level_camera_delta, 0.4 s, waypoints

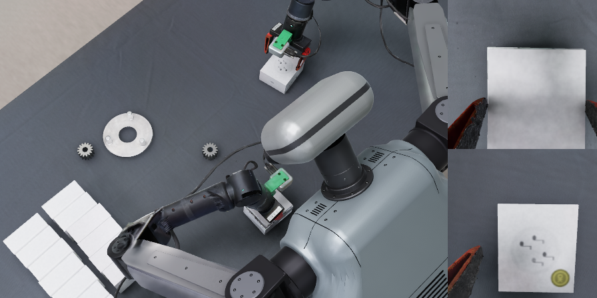R 164 1299 894, -19 94 -28, -82 1 58, 91. L 111 1328 474, 30 94 18, 65 -6 -76, 76. Camera 1390, 0 90 43, 100 0 0

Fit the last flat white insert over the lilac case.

R500500500500500500501 L502504496506501502459
